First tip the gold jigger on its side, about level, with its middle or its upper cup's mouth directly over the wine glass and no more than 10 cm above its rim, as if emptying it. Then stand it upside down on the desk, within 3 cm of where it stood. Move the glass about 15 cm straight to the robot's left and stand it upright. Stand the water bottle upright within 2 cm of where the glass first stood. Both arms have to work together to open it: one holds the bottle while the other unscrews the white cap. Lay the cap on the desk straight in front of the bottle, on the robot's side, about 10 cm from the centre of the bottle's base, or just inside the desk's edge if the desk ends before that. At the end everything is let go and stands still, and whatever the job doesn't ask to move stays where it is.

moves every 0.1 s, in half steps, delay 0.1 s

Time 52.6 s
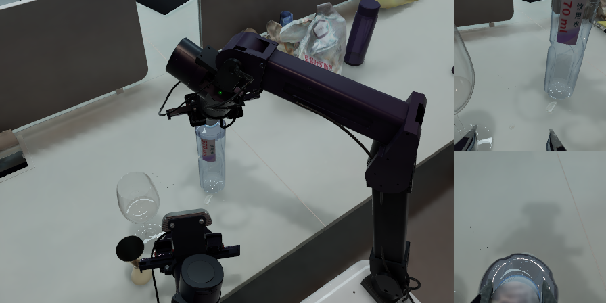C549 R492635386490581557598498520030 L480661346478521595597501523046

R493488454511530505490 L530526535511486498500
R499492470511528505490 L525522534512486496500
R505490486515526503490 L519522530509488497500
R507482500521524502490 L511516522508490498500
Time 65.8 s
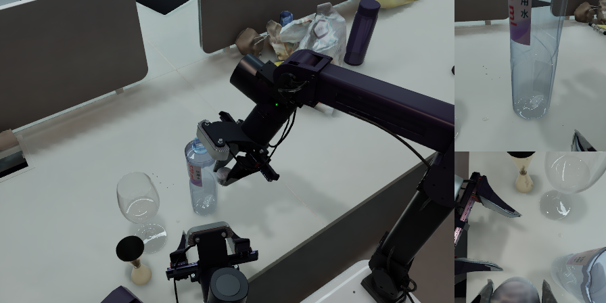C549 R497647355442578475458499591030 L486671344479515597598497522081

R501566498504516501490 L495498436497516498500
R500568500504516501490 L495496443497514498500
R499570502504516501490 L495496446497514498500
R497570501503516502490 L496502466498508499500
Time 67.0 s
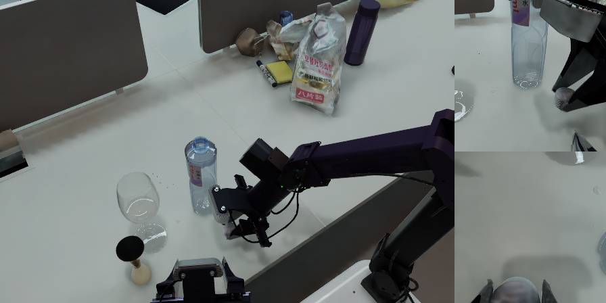C549 R500686350439578486478500597030 L486671331490517598599496510081

R496526509504504501490
R496520509506504502490
R497518508506504502490
R497518508
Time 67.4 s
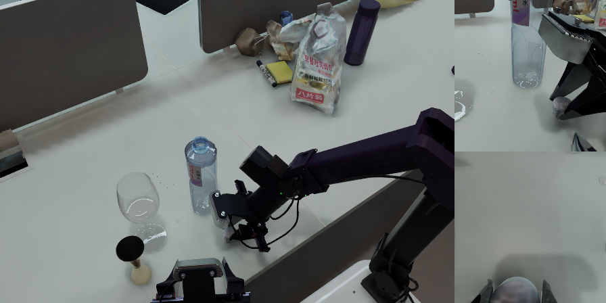C549 R500690350439578487479500598030 L486671331490517598599496510081

R497516508
R498516506
R498514506
R497508508
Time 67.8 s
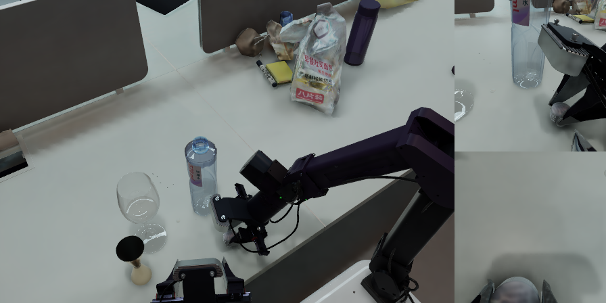C549 R500693350439578487479500598030 L486671331490517598599496510081

R497502508
R498502506
R498502506
R498502506
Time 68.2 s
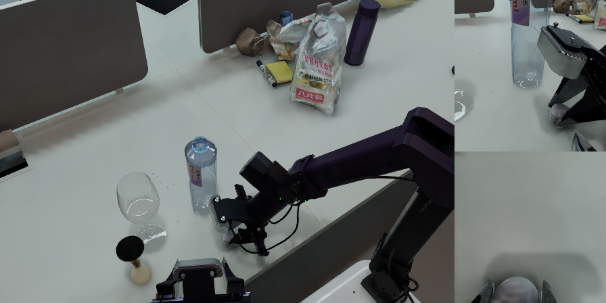C549 R499693351439578488479499598030 L486671331490517598599496510081

R499500504
hold
hold
R499504502
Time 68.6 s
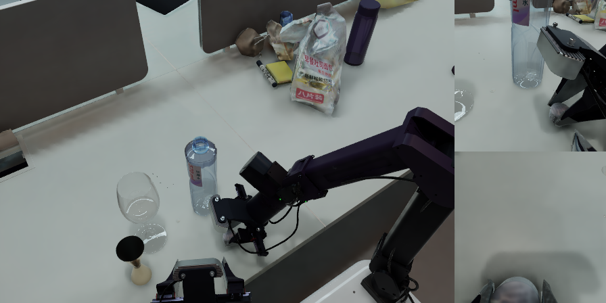C549 R499693351439578489480498598030 L486671331490517598599496510081

R499508502
R500510500
R500500500
hold
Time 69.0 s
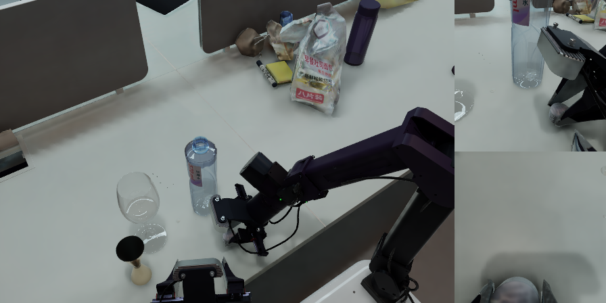C549 R499693351438578489480498598030 L486671331490517598599496511081

R503500499
R503498499
hold
hold
R503500499498500499516
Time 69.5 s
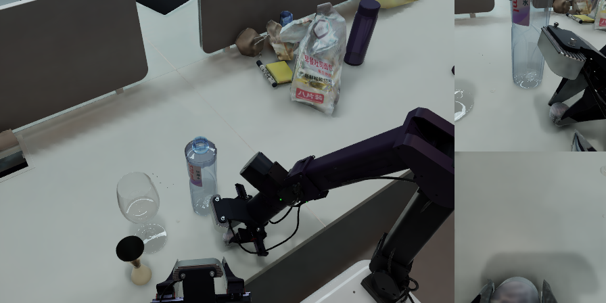C549 R499693351438578489480498598030 L486671331490517598599496511081

R501500498500500500516
R501500498500500500513
hold
hold
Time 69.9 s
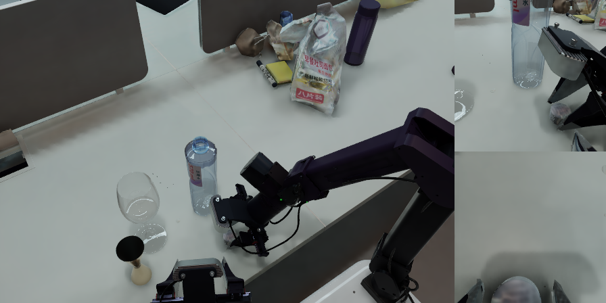C549 R500693351439578489480498598044 L486671331490517598599496511081

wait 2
R502480501
R504460501
R508442503
R515438503
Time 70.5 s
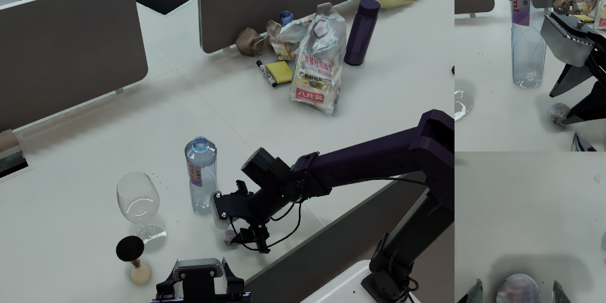C549 R500686351438578490480497598044 L486671331490517598599496511081

R521438502
R520440499
R514464497
R506488495
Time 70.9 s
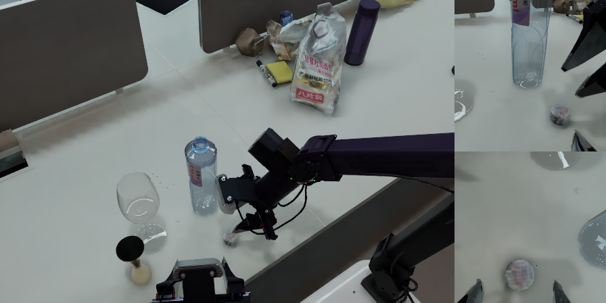C549 R503676352438578490481497598044 L486671331490517598599496511081

R503500495
hold
hold
hold
hold
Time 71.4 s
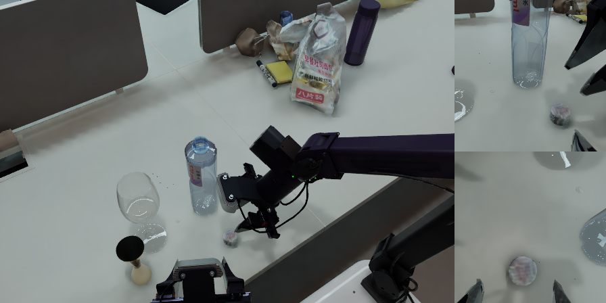C549 R503676352439578489481498598044 L486671331490517598599496511081

hold
hold
hold
hold
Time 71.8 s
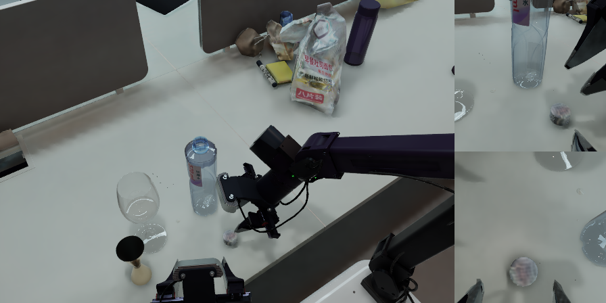C549 R503676352439578489480498598044 L486671331490517598599496511081

hold
hold
hold
hold
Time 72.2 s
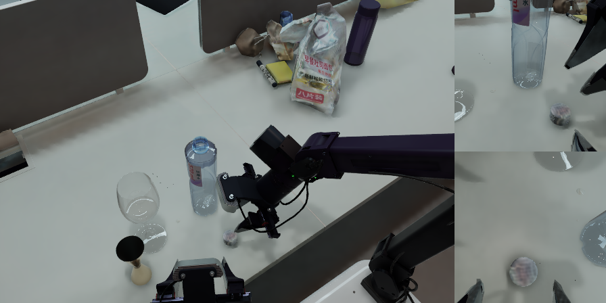C549 R503676352439578489480498598044 L486671331490517598599496511081

hold
hold
hold
hold
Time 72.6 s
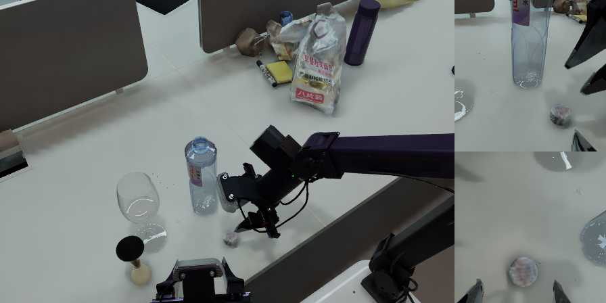C549 R503676352438578489480498598044 L486671331490517598599496511081

hold
hold
hold
hold
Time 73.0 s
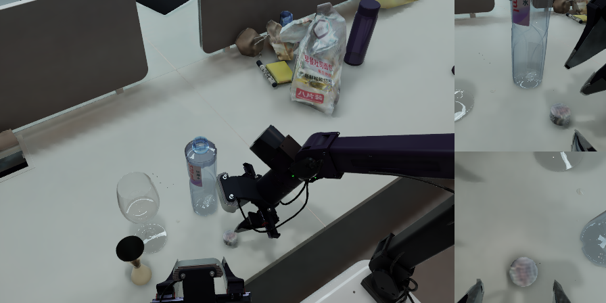C549 R503676352439578489480498598044 L486671331490517598599496511081

done
